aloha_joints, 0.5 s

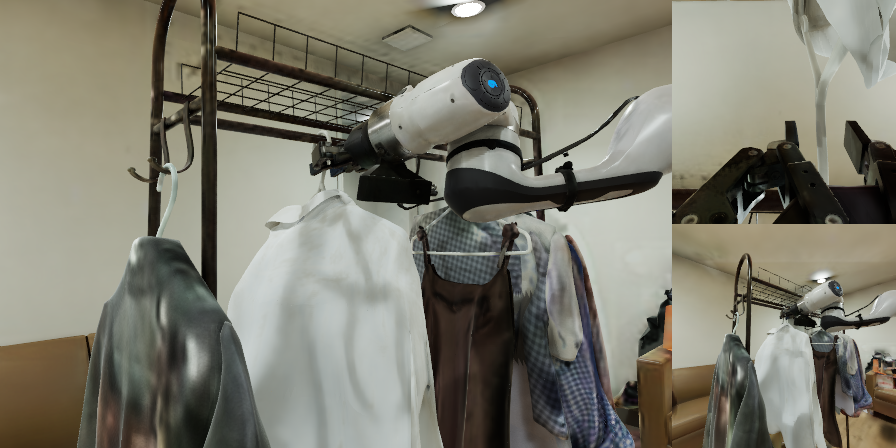R joints 123 -47 -93 -83 -121 139 77, 849 -18 929, 96 -24 -15, 24 97 0, 40. Camera 335 580 803, 63 -77 4, -77 -64 -2
[2.153, -0.826, -1.618, -1.442, -2.110, 2.420, 1.349, 0.45]

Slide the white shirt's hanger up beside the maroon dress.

[2.154, -0.826, -1.614, -1.435, -2.120, 2.422, 1.343, 0.45]
